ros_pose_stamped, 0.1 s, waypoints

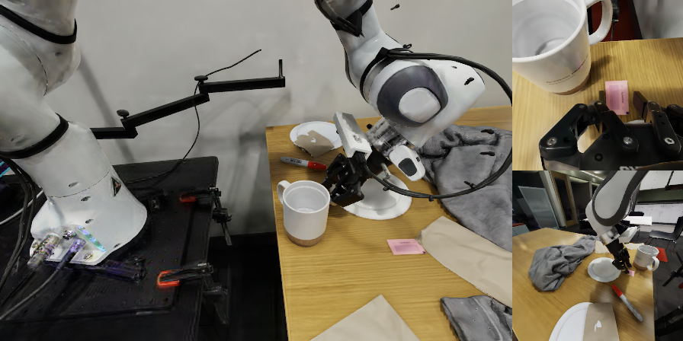R 469 54 24, -61 6 -79, 10 99 -1, 46. Camera 327 -358 459, -2 78 -63, 99 -5 -9
pose: {position: {x: 0.4687, y: 0.0540, z: 0.0236}, orientation: {x: -0.049, y: -0.944, z: -0.013, w: 0.326}}
gripper: {position: 0.0458}

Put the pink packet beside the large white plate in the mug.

pose: {position: {x: 0.4704, y: 0.0554, z: 0.0203}, orientation: {x: -0.052, y: -0.944, z: -0.020, w: 0.325}}
gripper: {position: 0.0463}
